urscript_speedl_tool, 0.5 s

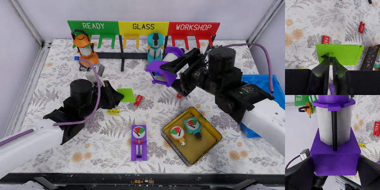R 88 463 348, -52 45 72, 42 87 -24, 68. L -83 576 332, 51 41 75, 82 -50 -28, 7. Camera 708, 0 87 50, 100 -1 0

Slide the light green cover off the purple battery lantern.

speedl(in_tool([0.000, 0.000, 0.000, 0.00, 0.00, 0.00]), a=5) # right
rq_move(183) # right
speedl(in_tool([-0.087, -0.040, -0.060, 0.38, -0.57, -0.05]), a=5) # left
rq_move(255) # left
